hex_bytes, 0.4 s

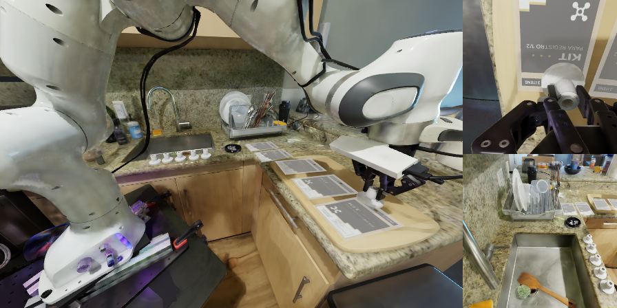R 388 275 291, 23 97 4, -23 1 97, 26. Camera 534, -1 46 89, 100 2 0

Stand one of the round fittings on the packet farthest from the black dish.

80C7F187E800800800FFE
